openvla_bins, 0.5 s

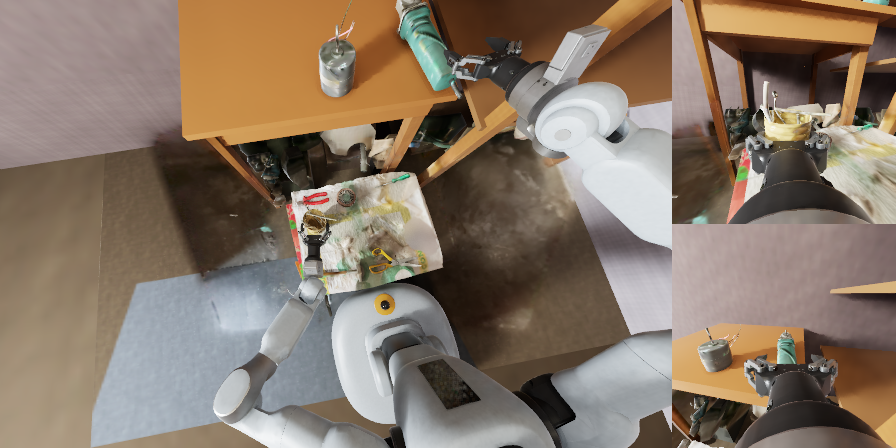R 288 -401 490, -31 -80 51, 94 -33 7, 101. L -86 -24 924, 0 -91 42, 100 0 0, 90. Camera 1022, 0 -21 -98

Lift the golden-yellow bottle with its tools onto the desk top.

128 128 128 128 128 128 254 124 101 58 129 128 131 124
